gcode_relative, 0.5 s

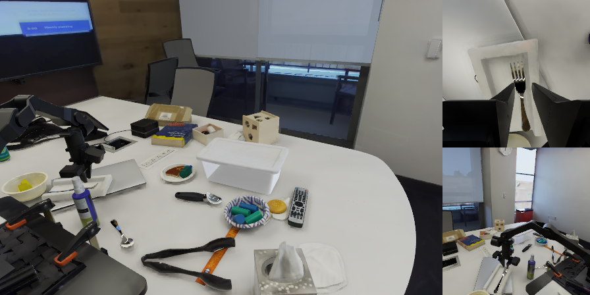R 434 250 90, 1 0 -100, -88 -47 -1, 24. Camera -40 -629 620, 77 46 -44, 50 -87 -4

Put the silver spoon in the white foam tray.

G91 G1 X12.6 Y-26.6 Z0.0 A0.0 B0.0 C-3.7 S25.3
